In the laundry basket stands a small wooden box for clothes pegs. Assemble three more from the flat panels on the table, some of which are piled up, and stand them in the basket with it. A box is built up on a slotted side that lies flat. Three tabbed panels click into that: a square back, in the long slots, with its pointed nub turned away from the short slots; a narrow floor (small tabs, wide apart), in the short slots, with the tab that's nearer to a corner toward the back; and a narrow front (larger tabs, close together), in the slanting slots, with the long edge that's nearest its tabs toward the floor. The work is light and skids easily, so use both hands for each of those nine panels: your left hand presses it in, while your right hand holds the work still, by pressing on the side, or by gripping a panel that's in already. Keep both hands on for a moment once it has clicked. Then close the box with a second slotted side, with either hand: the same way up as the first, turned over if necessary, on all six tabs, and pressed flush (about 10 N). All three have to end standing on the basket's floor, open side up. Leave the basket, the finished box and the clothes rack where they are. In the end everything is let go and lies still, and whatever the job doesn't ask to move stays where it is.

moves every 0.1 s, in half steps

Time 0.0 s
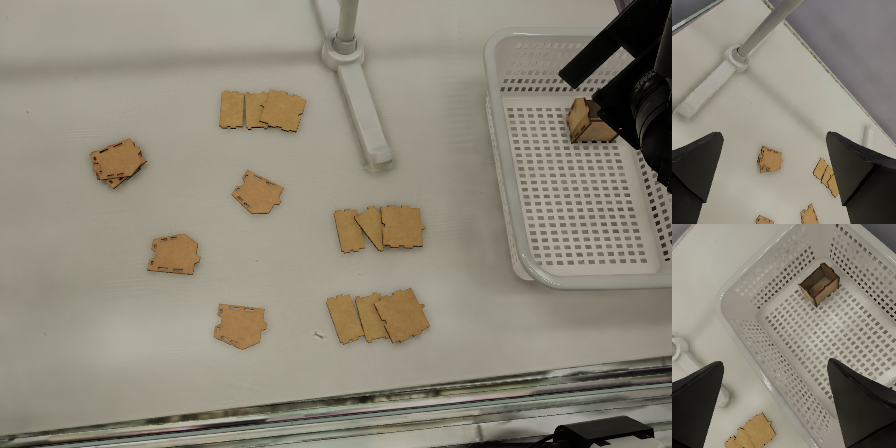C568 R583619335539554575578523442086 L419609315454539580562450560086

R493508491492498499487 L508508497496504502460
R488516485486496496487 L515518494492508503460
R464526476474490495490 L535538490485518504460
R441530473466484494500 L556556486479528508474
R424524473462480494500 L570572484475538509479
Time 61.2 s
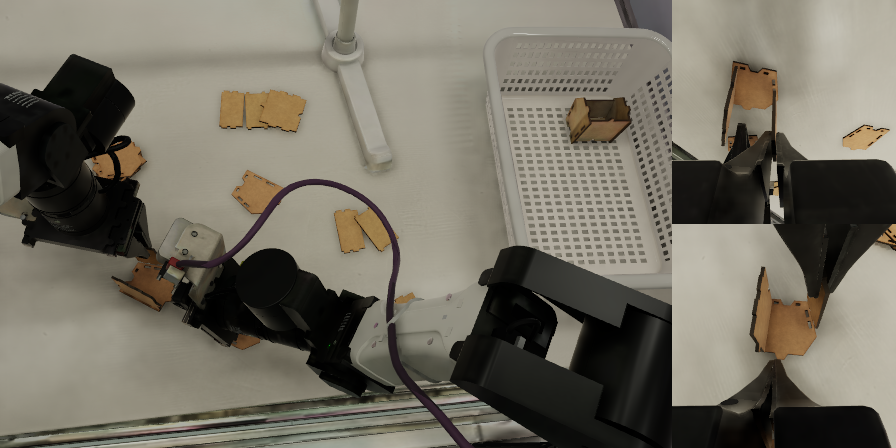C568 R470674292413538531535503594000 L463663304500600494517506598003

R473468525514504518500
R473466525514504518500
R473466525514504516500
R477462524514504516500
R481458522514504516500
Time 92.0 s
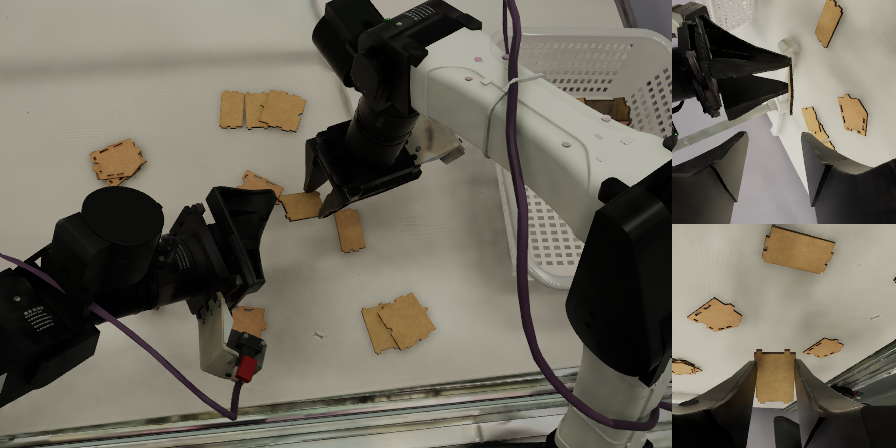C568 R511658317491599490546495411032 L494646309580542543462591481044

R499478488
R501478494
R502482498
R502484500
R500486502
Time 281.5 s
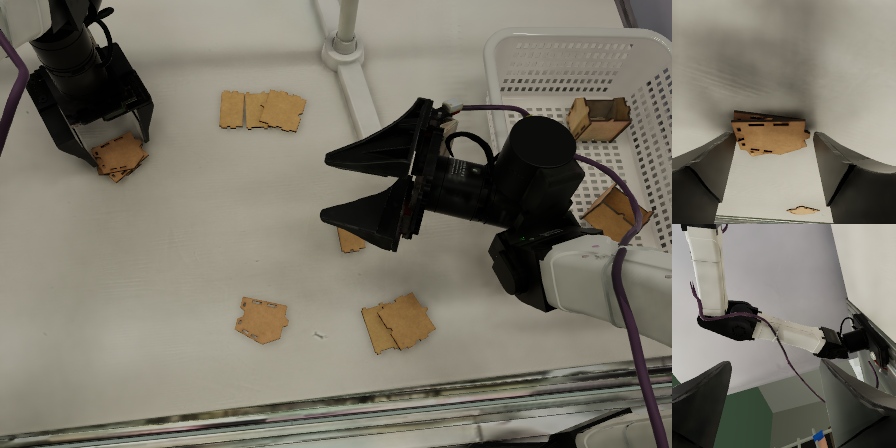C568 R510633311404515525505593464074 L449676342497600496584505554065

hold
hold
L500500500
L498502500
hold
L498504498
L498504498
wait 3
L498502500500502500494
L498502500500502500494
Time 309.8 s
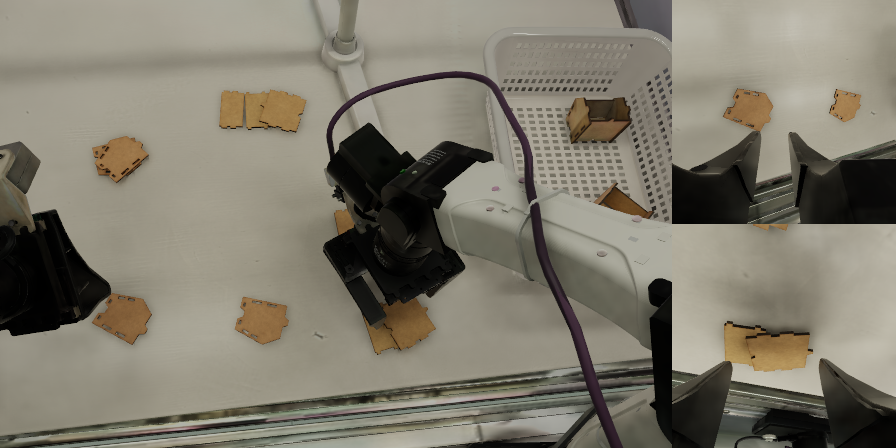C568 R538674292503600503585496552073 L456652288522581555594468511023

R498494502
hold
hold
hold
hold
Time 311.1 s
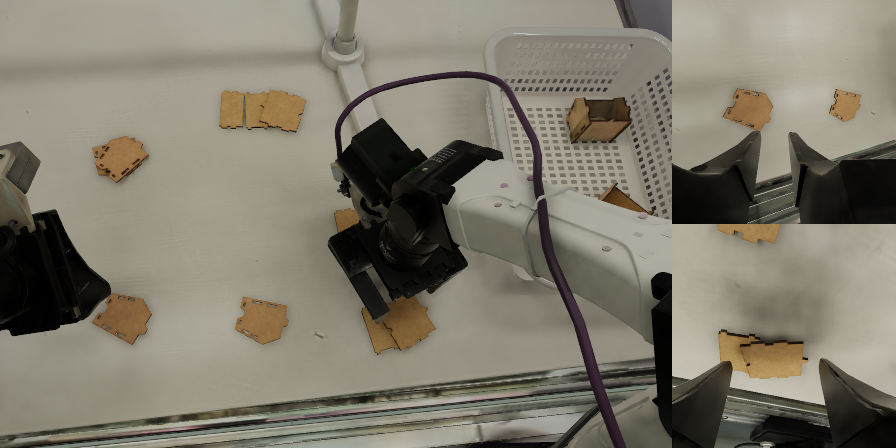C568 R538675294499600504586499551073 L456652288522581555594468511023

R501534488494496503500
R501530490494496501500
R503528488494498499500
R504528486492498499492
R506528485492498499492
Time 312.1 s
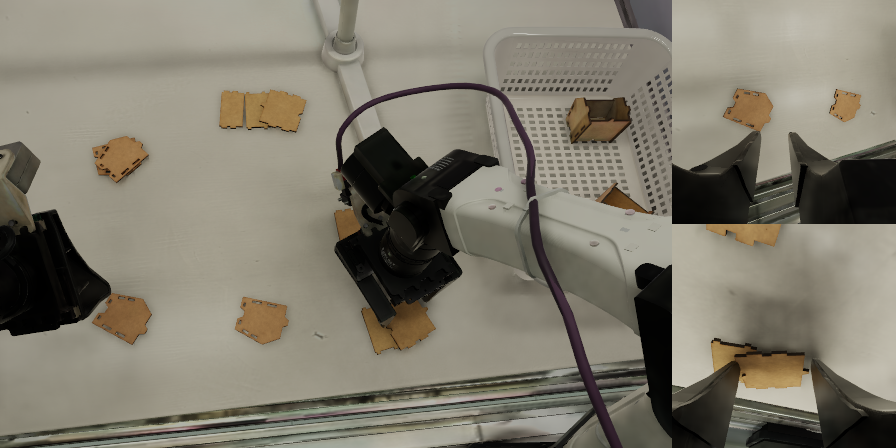C568 R539679293499600502585500552059 L456652288522581555594468511023

R496508496
R496508496498500502493 L506496505501492494522
R494508495498500502495 L511492509503484488521
R494508495498500502487 L523488511508472479516
R494508495498500502490 L535486512514466469500
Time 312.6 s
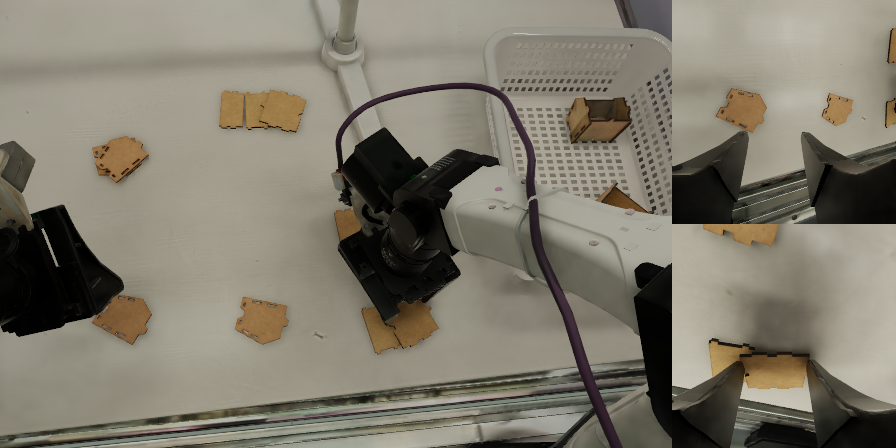C568 R539679293499600502585500553052 L458651288522579557591463516044

R496506496498502502491 L547486509518462462500
R496506496498502502491 L551488510519458458500
R499502492496502500491 L555484510519458454500
R502498486494500497490 L555482514520456450500
R502482484492506497490 L553478516520456448500
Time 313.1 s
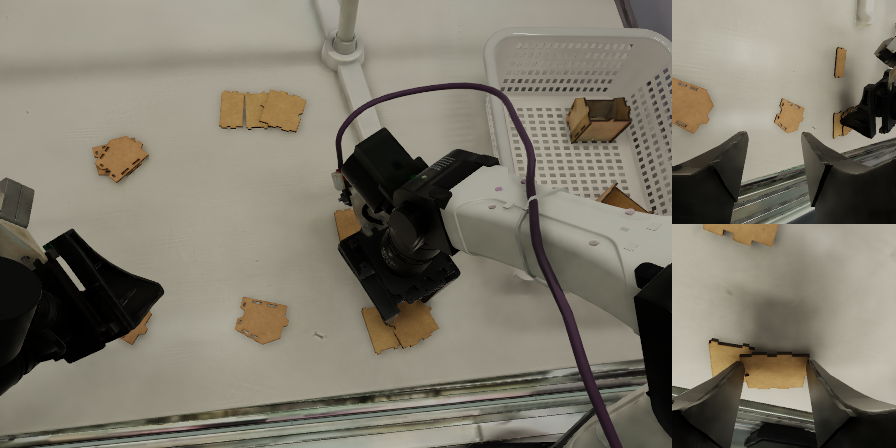C568 R539679293499600502585500553052 L469649286530567568577441525044

R500466480490510497490 L554474518520456444500
R487450487488520499490 L557468516519458442500
R474434495490530499490 L557466516519460440500
R455432505490540499490 L555462514517460438500
R449440504488548499490 L555466512517462438500
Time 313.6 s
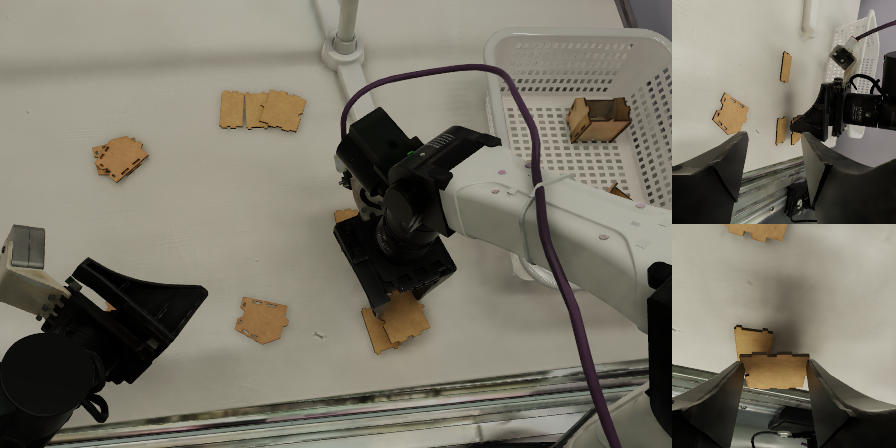C568 R536673293498600498590503544052 L480646285536553577553421529044

R446450498483552494490 L555466510515464437500
R444452494481554494490 L555464508513466435500
R438448495481556492490 L552470506513470439500
R436446495481558492490 L550478500510474443500
R436446495479560490490 L538492498509480459500
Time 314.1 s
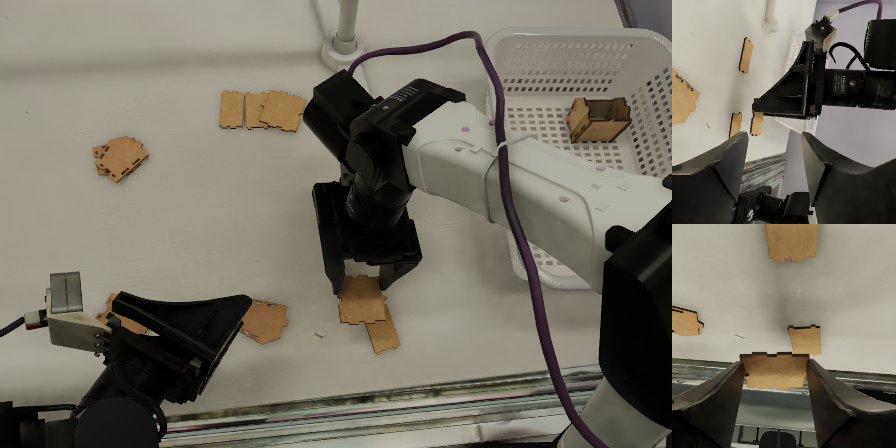C568 R524667296497599490599505514052 L492645283540538584526408530044

R436446493477562489490 L527500497507484471500
R439446491477562487490 L512494501506486479500
R443446490477558487490 L502490502506490485500
R459454485481544488490 L496490504503492490500
R467458486483536488490 L492496503502494496500
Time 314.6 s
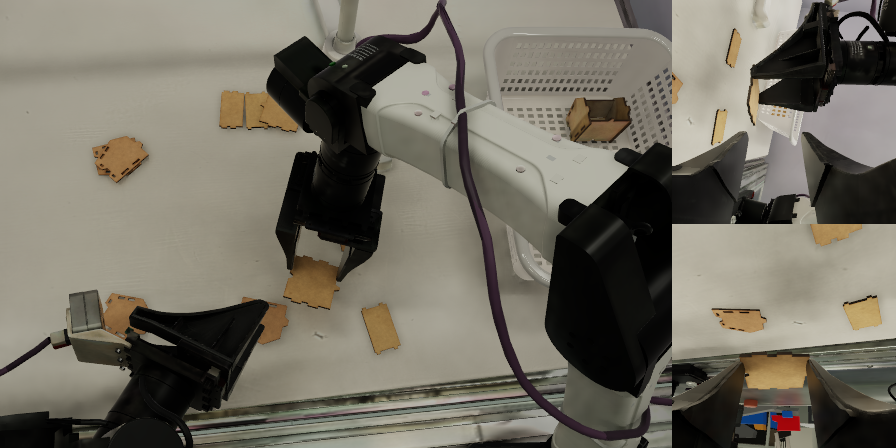C568 R511661298495598480598501479052 L497646282539532586514405529044

R473464487487530489490 L492502503
R473464491489526491490 L492502501
R475466489491522493490 L492502501
R483468488493516493490 L492504501
R487472489495512493490 L494504499
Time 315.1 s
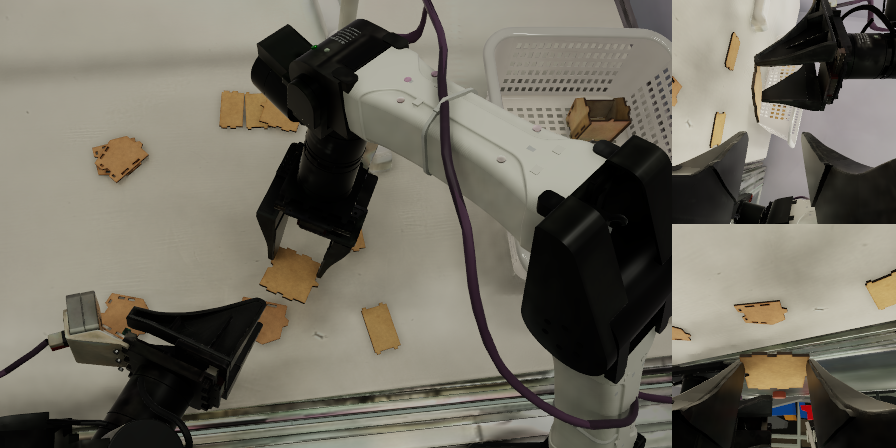C568 R506659299494597476594497467052 L496646282538532587513405529044

R487472490497510494490 L496504500
R485472492496508496490
R485472494496508496490
R489474491498506496490
R493478489
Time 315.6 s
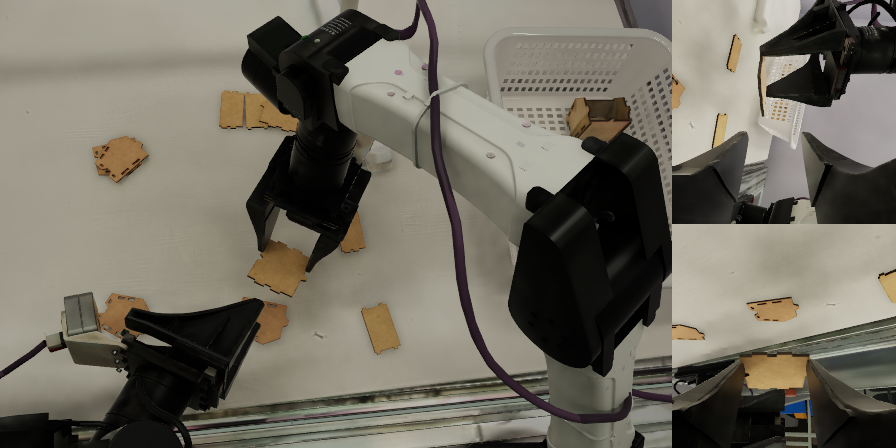C568 R503658300494597476593497462052 L496646282537532587514405529044

R498478486
R499478488
R499478488
R499478488
R499482490
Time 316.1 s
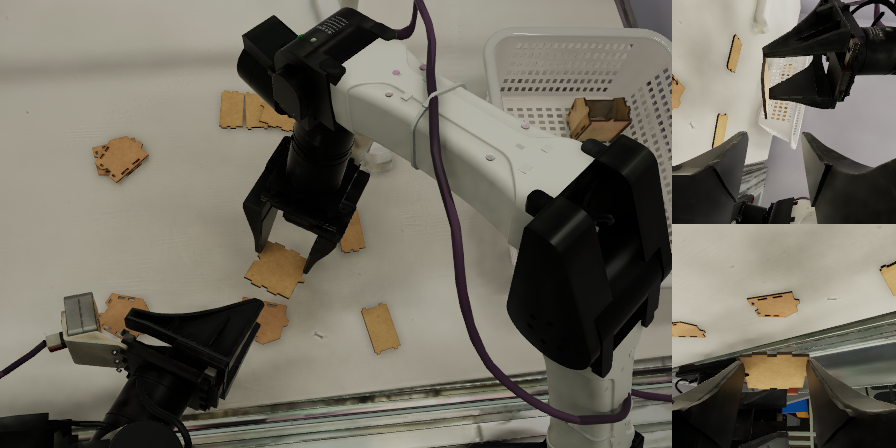C568 R502656299494597475592496462052 L496646282537532587514405529044

R503486492
R504492496
R504494500
R502496504
R502496504
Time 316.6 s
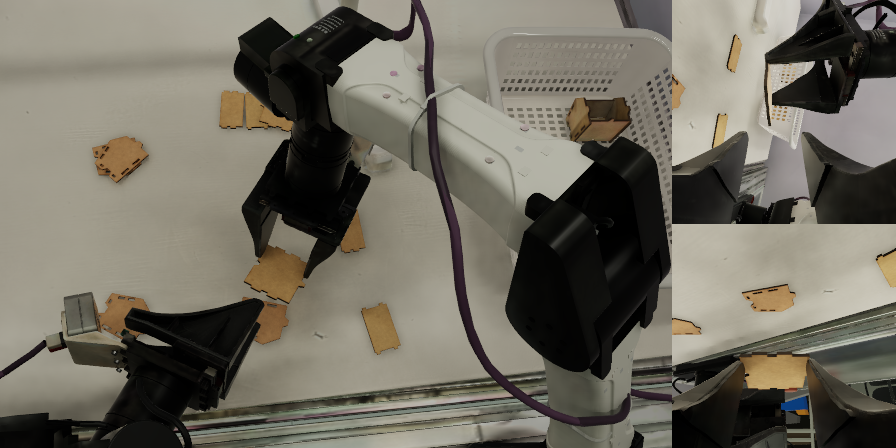C568 R503655298496596474592494462052 L496646282537532587514405529044

R500496504
R500496504
R500496504
R500496504
R500496504
R500496504
R500496504
R500496504
R500496504 L506498501500504498500
R500496502 L512494499500506496500
R500496502 L515496506499510494500
L521496512499512494500
L517504526500510496500
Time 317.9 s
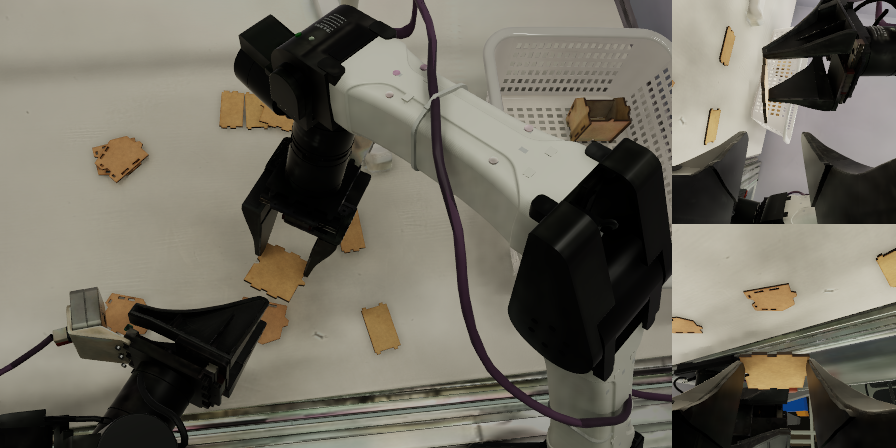C568 R502655298495597475592495462052 L497645283541531586511405529044

L519508532500508498500
L519508532502506500500
L519504530502506500500
L519500524
L516500522502504500500
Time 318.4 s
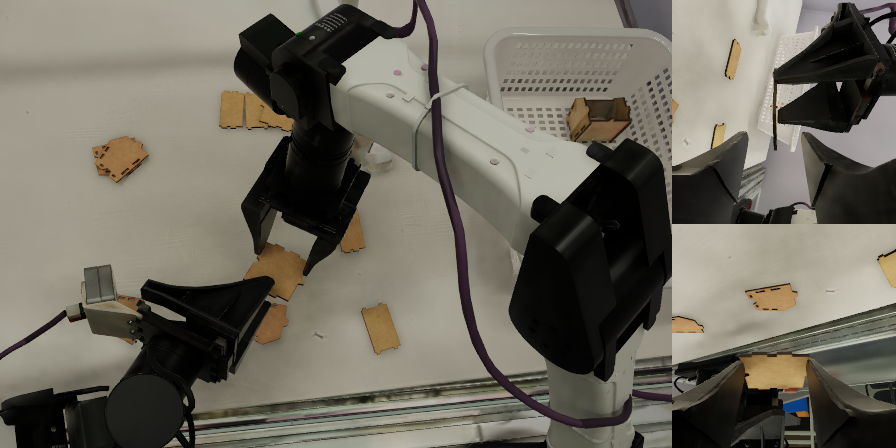C568 R502654298495597475592495462052 L498649289541532585513405530044

L516498520
L514496518502502500500
L512494515
L513490513
L513486511502500496474
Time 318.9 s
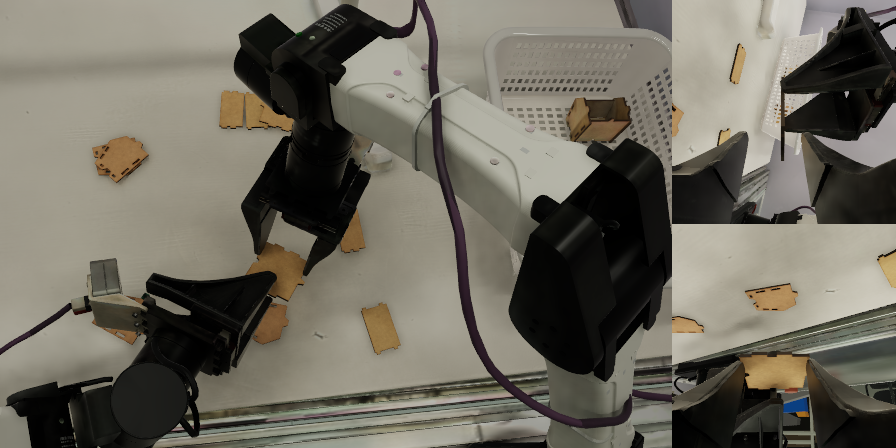C568 R502654298495597475592495462052 L499651291541533585514406530041

L513486510502500496474
L513486510502500496477
L513488510502500496495
L513490510502500496492
L511494507502500498494
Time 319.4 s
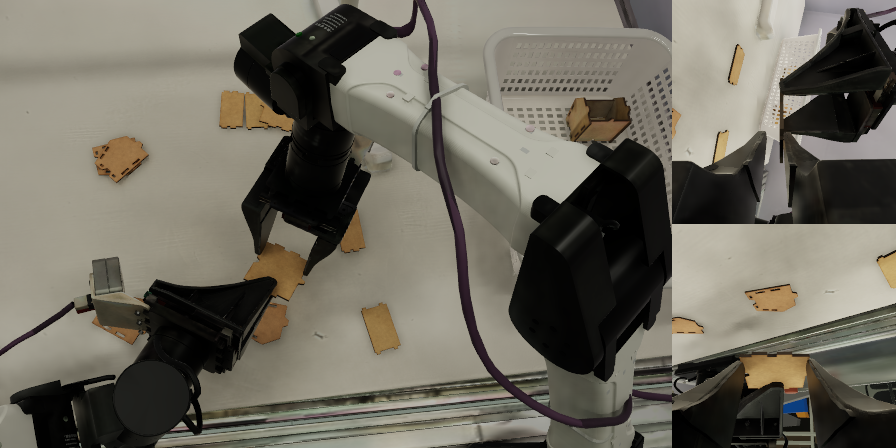C568 R502655298495597476592495462052 L499651291541532585513405530012

L508496505502502498494
L506500503
L504500502
L502502502
L502504502500502504495
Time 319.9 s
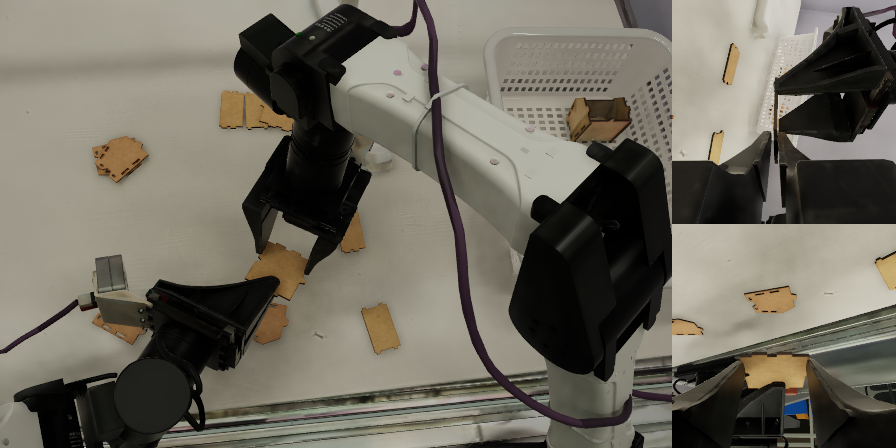C568 R503655299496597476592495462052 L500650292541531586512405529004

L502504502500500504495
L502504500
L502504500
L502504500
L500504500
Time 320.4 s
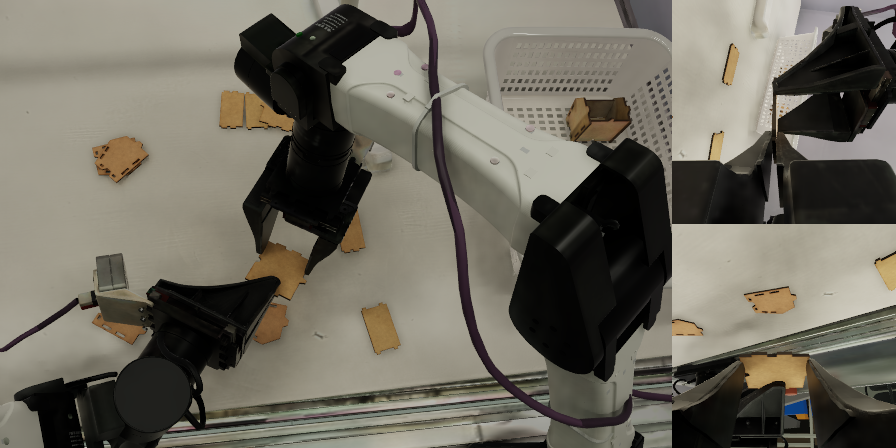C568 R503655299496597476592495462052 L500650292541531586512405529003

hold
hold
hold
hold
hold
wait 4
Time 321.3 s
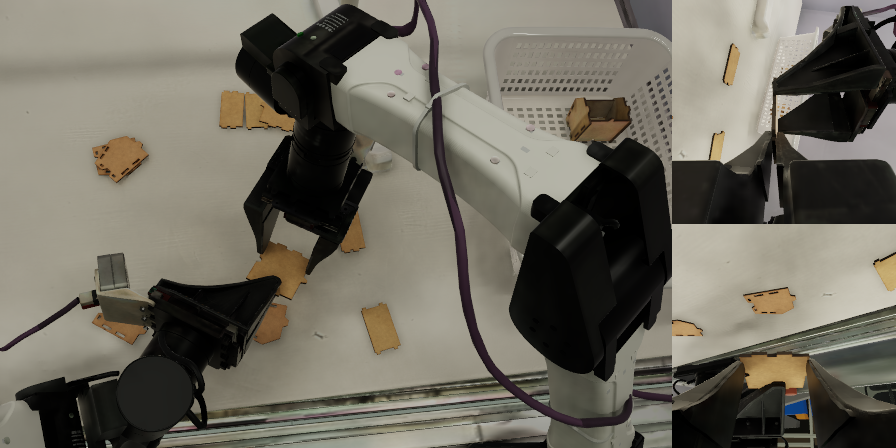C568 R503655299496597476592495462052 L500651292541532586513405529002

R498500498498500502518
R498500498498500502518
R498500498498500502516
R502502502 L500494502
R506504505 L502488502501500494499
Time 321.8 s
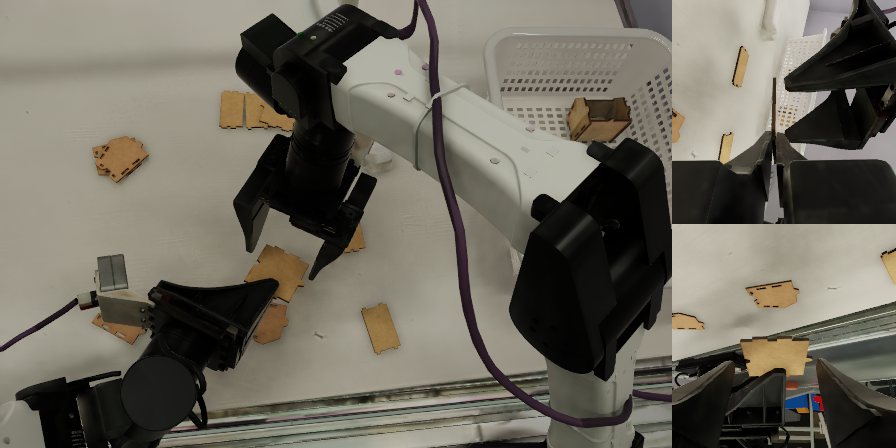C568 R502654298493596474592496462068 L500652292540534585516406530002

R506504505 L502488502501500494499
R506504505 L504488500501500494499
R509498505503498494500 L504490500501500494499
R516492504501496494500 L504490500
R510482517504492500500 L498506498498502502499
R502472532509490509500 L495522493493504509498
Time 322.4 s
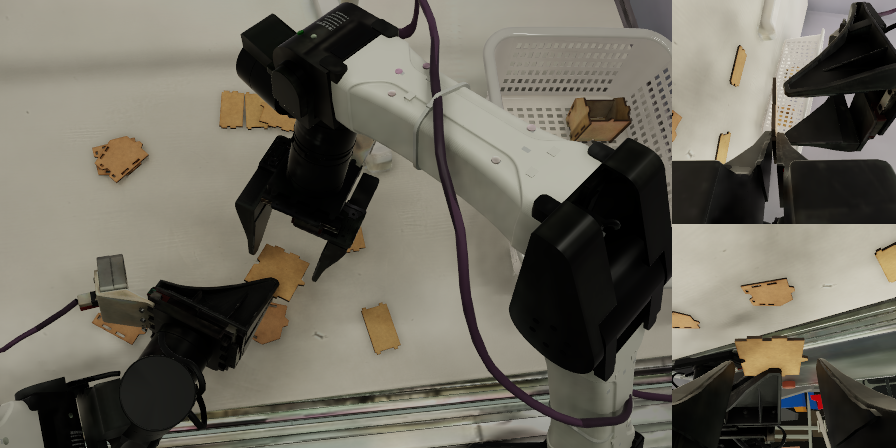C568 R503654297495596473593495462068 L500652292540534585514406530003

R486472539518482520500 L480542484480508520498
R478482538523478527500 L465560474468512533498
R471492521529472531500 L449556468458514536498
R467494510534466536500 L442550463450516537498
R462488500536462540500 L436546461443516538498
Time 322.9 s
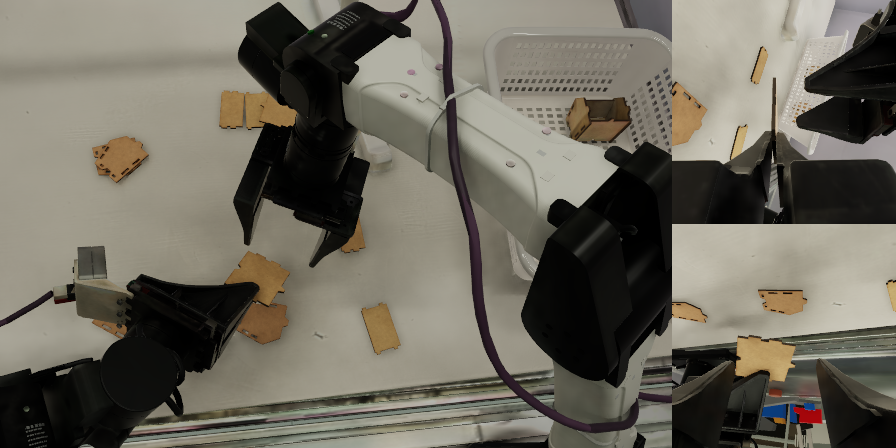C568 R501654300486597482597509476068 L494652291540548578523412542003

R452482497539460545500 L432546456439518539498
R444480496543458547500 L429552452437518541498
R442484496543458545500 L425554447435518543498
R442484499545460545460 L426552445435518543498
R439482501547460546460 L426544443435518539498
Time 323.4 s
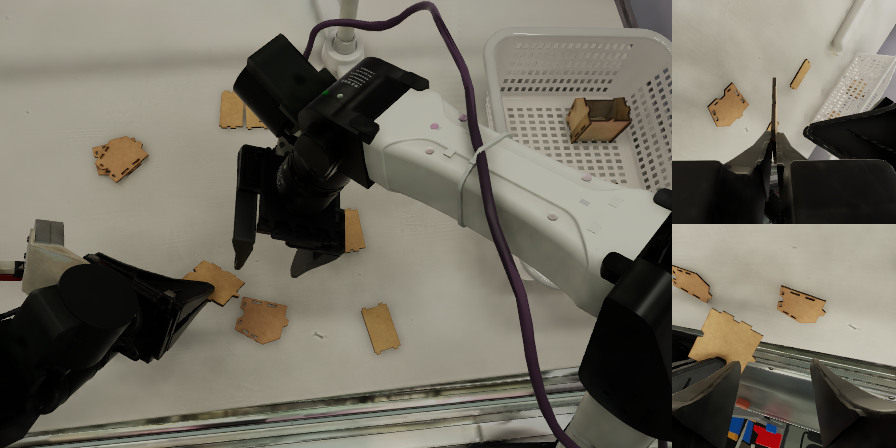C568 R497655296470595495595530501045 L482652290532574559535433565003

R439482501549460544460 L426538443435518537498
R437478501549462544469 L426534443436516535498
R435476503553462544474 L428532444436514535498
R437474503554464542489 L428530444434514535498
R437474505558464543500 L428526444434512533498
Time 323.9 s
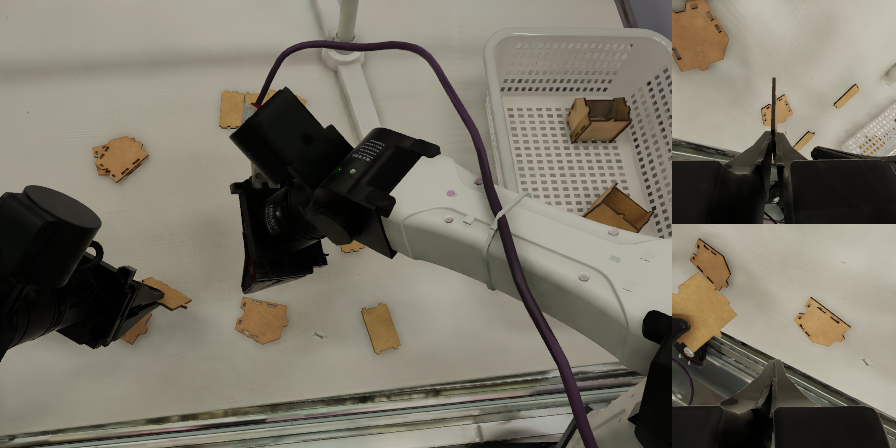C568 R491657291454588506585543529000 L469654288518593533544463582003

R437470509560466541500 L428520446436510531498
R437470509562468541500 L433518452441506528498
R436466511564470541500 L436514459445504526498
R436464511566472540500 L449522468454502519498
R436460513566474540500 L461530473462502516498
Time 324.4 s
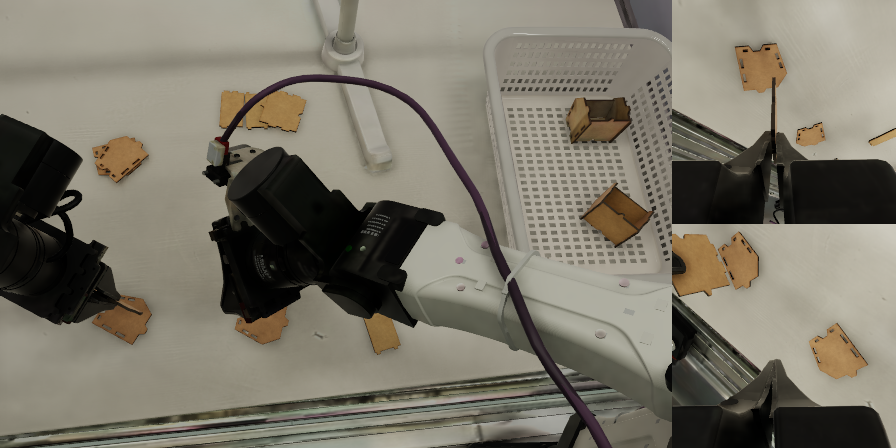C568 R486659287438577517570544557000 L458657288502600507544493589003

R436456513568476540500 L473536469471504511498
R436454513568478542500 L483534468475504507498
R436450513570480542500 L489526469479504504498
R436446511570482542500 L490524467482504502498
R436442511572484542500 L491520469484504502498
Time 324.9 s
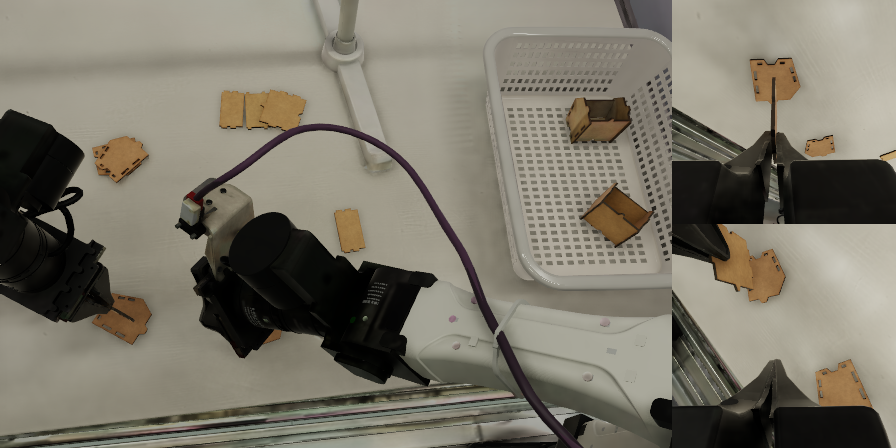C568 R480662284426562526554531579000 L456660287499600501544500590003

R438438511572486542500 L493520469484504502498
R439438509572488542500 L493518469486504502498
R441442507570490540500 L493518469486504502498
R443460506560492535500 L493518469486504502498
R447480504551494530500 L495516473486504500498
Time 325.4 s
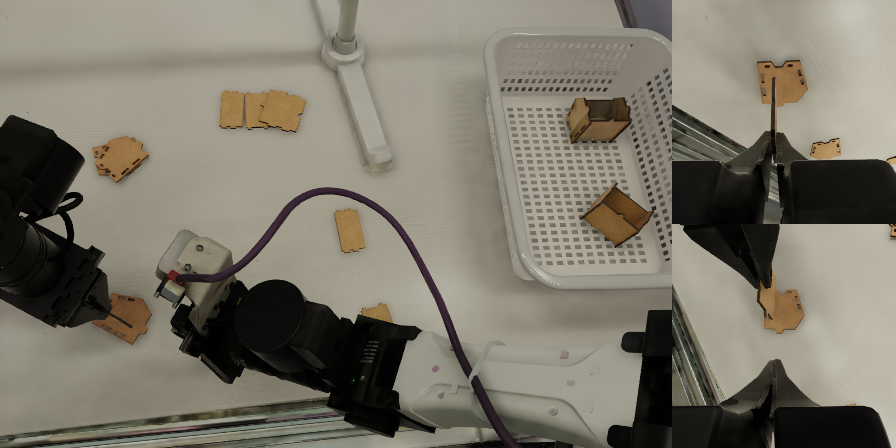C568 R473660281415541533540509591000 L455662286499600498545502589003

R448498512536496524500 L496510479488502501498
R446506518526498521500 L498504486492500501498
R445504524518500518500 L499500490
R445496526516502518500 L499498492
R441480528514504522500 L498498496
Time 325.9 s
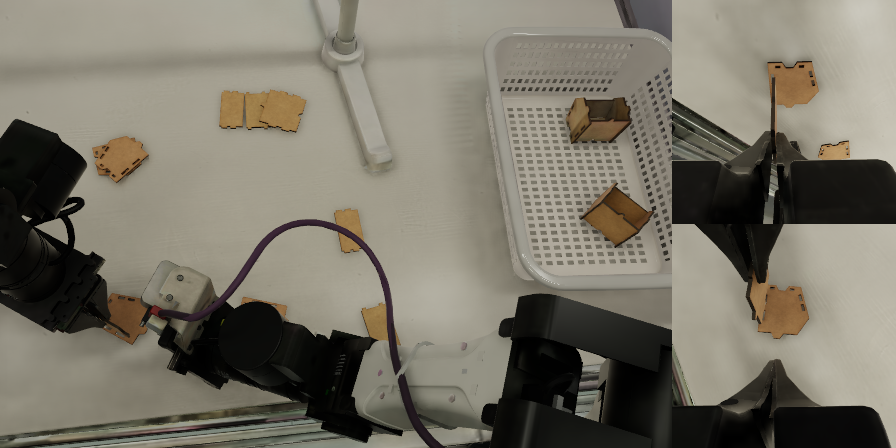C568 R468671282414539534537501593000 L455663284498600494546506589003

R447464526513504524500
R453466525512504521500
R459468524510504519500
R459472524508504517500
R461476522508504517500
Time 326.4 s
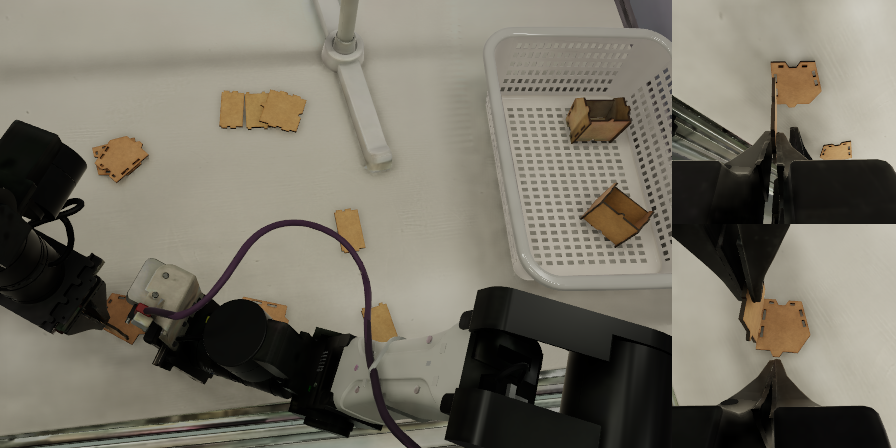C568 R464672283414537534537501593000 L455663284498600494546507589003

R465478522508504517500
R465478522508504515500
R467478524508504515500
R467470522508504517500
R471468521508504517500
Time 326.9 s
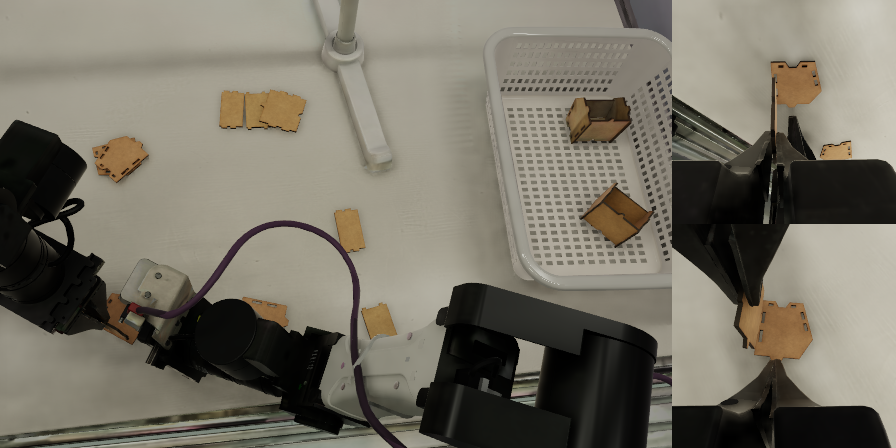C568 R463675284414537534537501593000 L455663284498600494546507589003

R474468519508504517500
R475466521508504517500
R475466521508504517500
R478468518508504515500
R483472512507502513500
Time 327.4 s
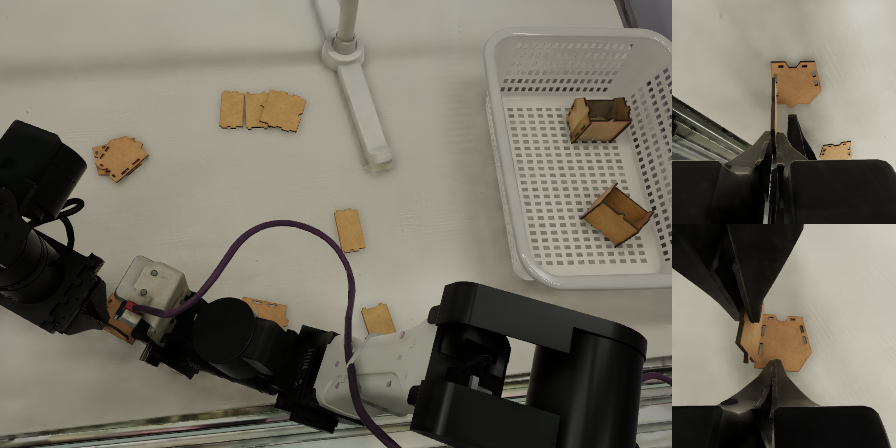C568 R460672285412533535538500593000 L455663284498600494546507589003

R491480509505502509500
R495490506
hold
R502504502
R502504500
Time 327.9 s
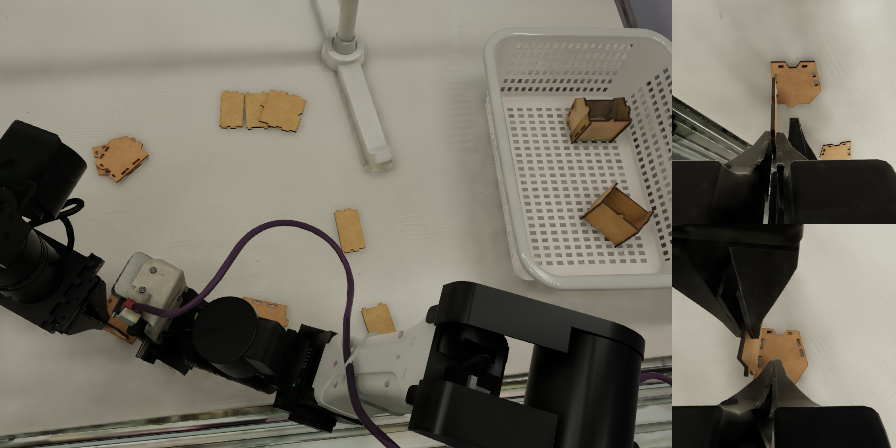C568 R459670286411529537538500592000 L455663284498600494546506589003

R502504500
R502504500
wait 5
R500504500 L502502502
R500506502 L504504504502500498498
R498514504 L504508504
R495522506 L504512502
R496528504 L502518500
R496526502 L500522498498500498498
R494510499 L499522494
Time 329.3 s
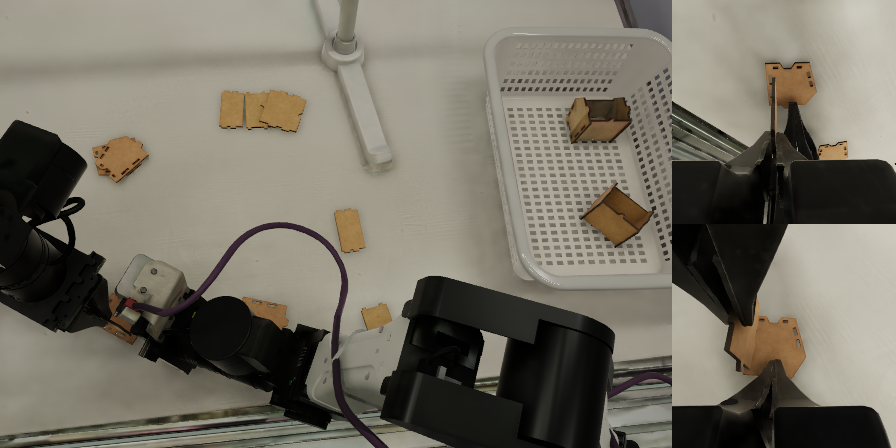C568 R459676287413532537539500592000 L455663284499600495545505589003

R494498499502498504500 L499520492
R496502498 L497520492
R498504498 L497518492
R500508498500498498500 L497518492
R504512496 L497516492
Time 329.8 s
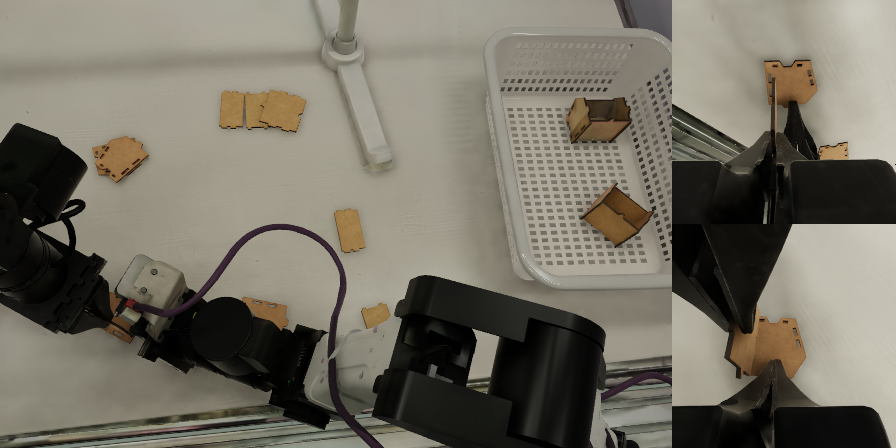C568 R458676287412531537539500592000 L455664284499600495545504589003

R507518495499498494500 L497516492
R509520495497498492500 L497514492
R511524493497498492500 L498508496
R511528493497498490500 L500504500
R511528493497498490500
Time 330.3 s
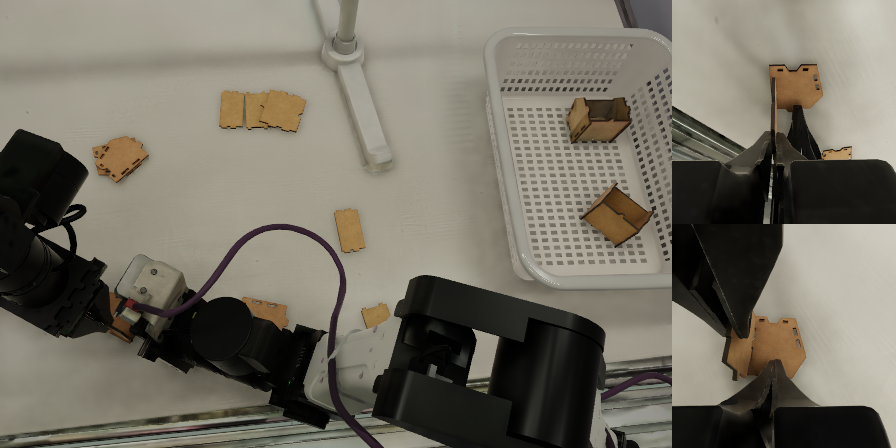C568 R458676287412531537539499592000 L455666283499600494545506589003

R511528493497498490500
R511528493497498490500
R513528493497498490500
R513528493497498492500
R513526493497498492500
R511526493497498492500
R513526493497500492500
R513526495497500492500
R513526495497500492500
R511524493497500492500
R513524495497500492500
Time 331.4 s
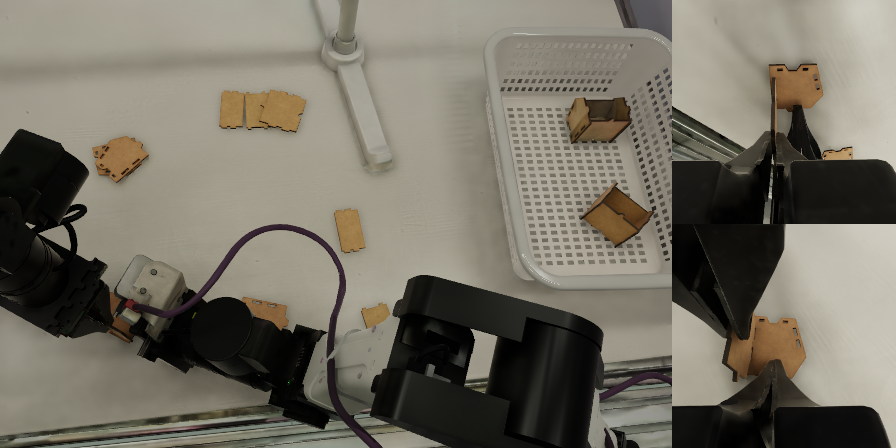C568 R458676287412530537539499592000 L455666283499600494545506589003

R513524495497500492500
R513524493497500492500
R511522495497500492500
R511522495497500492500
R511522495497500492500
R511522495497500492500
R511522495497500492500
R511520495497500492500
R511520495497500492500
R511520495497500492500
R511520495497500492500
R511520495497500492500
R511520495497500492500
R511520495497500492500 L500500502
R511522495497500492500 L500502504
R511522495497500492500 L498504504502498502498
R511520495497500492500 L496508504
R511520495497500492500 L496510504
R511522495497500492500 L496510502
R511520495497500492500 L496510502
R511520495497500492500 L496510500
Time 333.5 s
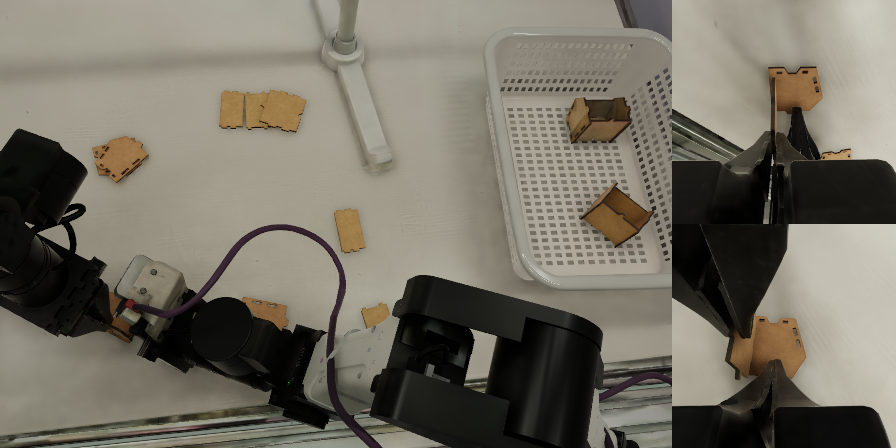C568 R458676287412530537539499592000 L455666284499600494545506589003

R511522495497500492500 L496510500
R511520495497500492500 L494510499500500504498
R511520495497500492500 L490516497499500506498
R511520495497500492500 L487520494499500510498
R511520495497500492500 L483526492497500512498
R511520495497500492500 L481530490494500513498
R511522493497500492500 L475540489496500516498
R511520495497500492500 L471550489496500520498
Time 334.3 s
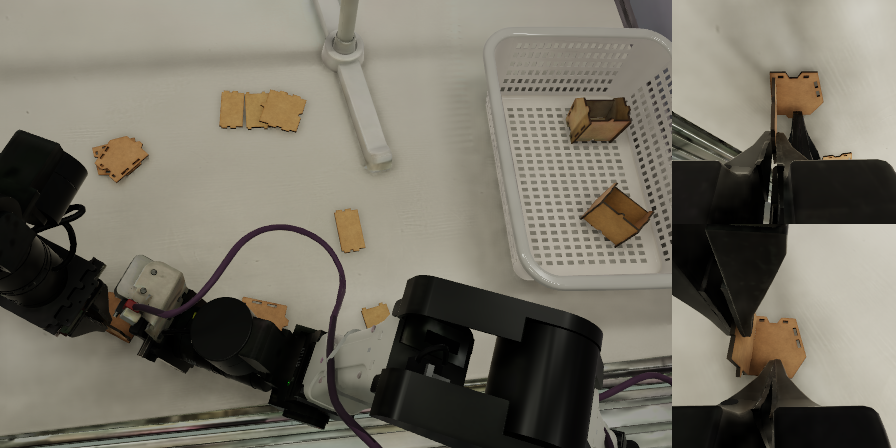C568 R458676287412530537539499592000 L454667284498600494544506589003

R511520495497500492500 L466562484494500521498
R511520495497500492500 L462570480491500523498
R511520495497500492500 L460570479491500523498
R511520495497500492500 L500500500500500500498
R511520495497500492500 L500500500
R511520495497500492500 L503490510
R511520495497500492500 L501496506
R511520495497500492500 L501496506
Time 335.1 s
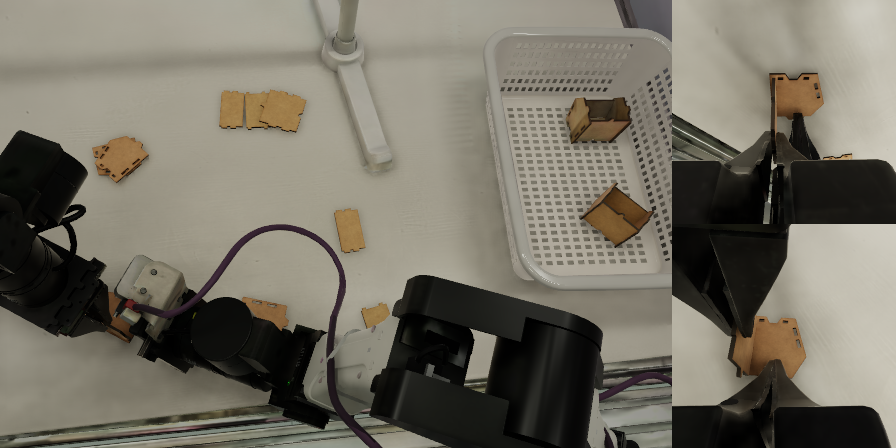C568 R458676287412530537539499592000 L454667284498600493545507589003

R511520495497500492500 L501496506
R511520495497500492500 L501496506
R511520495497500492500 L501496506
R511520495497500492500 L501496506
R511520495497500492500 L501496506
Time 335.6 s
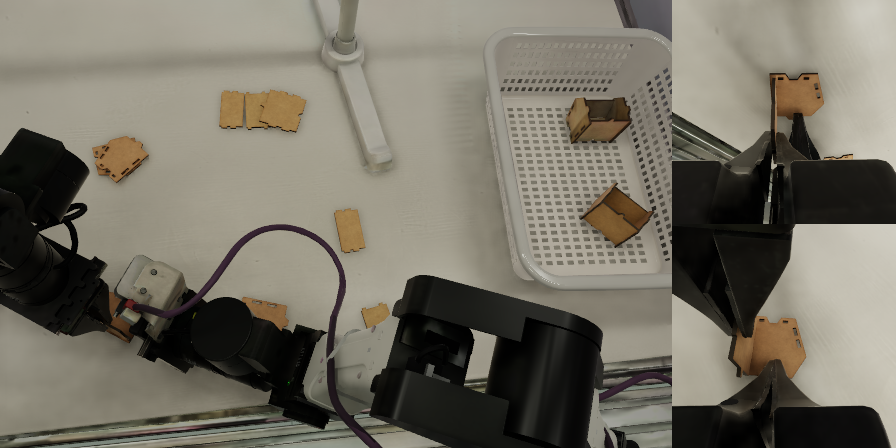C568 R458676287412530537539499592000 L454667284498600492545508589003

R511520495497500492500 L501496506
R511520495497500492500 L501496506
R511520495497500492500 L501496506
R506510499498500496500 L502496504
R502500500500500500500 L502496504
R494484501501500506500 L502496504
R486468502503500512500 L502496504
R483464504505500513500 L502496504
R481460504504500515500 L502496504
R481460504504500515500 L502496504
R481462504504500515500 L502498504
R483462504504500515500 L502498504
R485462504505500513500 L502498504
R496454502503500512500 L502498504
R504446496503500510500 L502498504
R521430488503500508500 L502498504
R534416480501500508500
R543406479497500508500 L500500502502500500520
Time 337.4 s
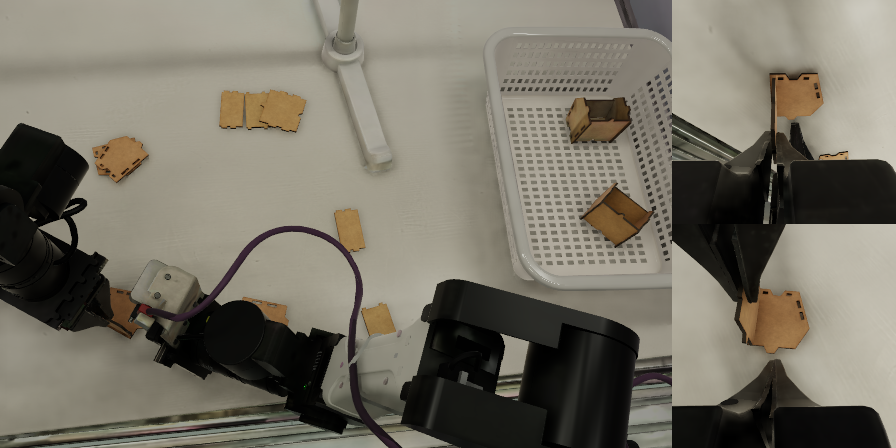C568 R466677285415538537539498592000 L455666286499600495545505589003

R536392480495502511500 L498504496500500502520
R531394491485506510500 L496508485496500504518
R526392505477508511500 L494510483494500503500
R521394527470514513500 L493504477491500505500
R517394544468520515500 L489496469487500505500
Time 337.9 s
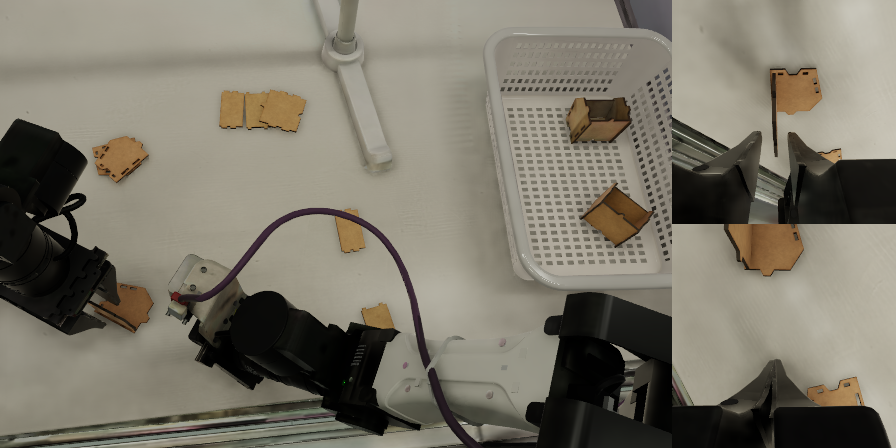C568 R482677282426559533544505590000 L455666287499600496544504590022

R514394554468524515540 L489474469487502505500
R504392557468524515540 L489454471487502505500
R499392558470524513540 L497436488498510502500
R505398563473526509514 L502428502506516499500
R501396564475526509510 L503442506515528496500
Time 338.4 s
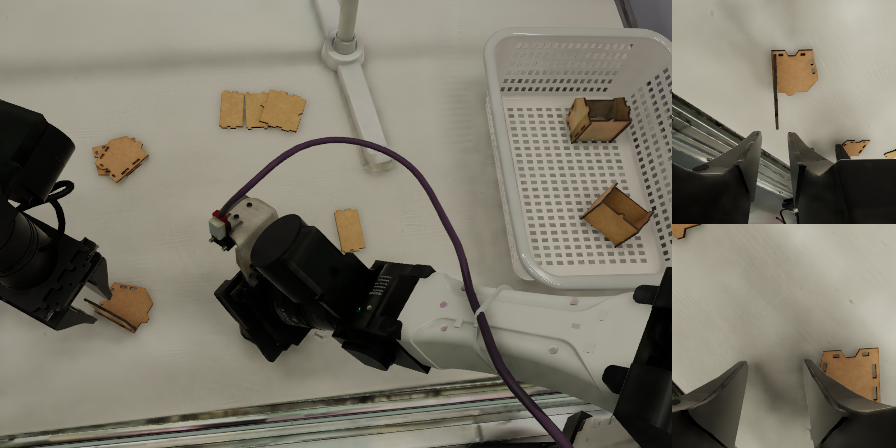C568 R496677289445579526562518576049 L455657287500600498546502589022

R501396566479528508500 L503458506519538494500
R498398570481528508500 L502476504523546495500
R498406574485528506500 L504484504527550493500
R502422575486528502500 L505492509531552493500
R506436575486530496500 L505500509533554496500
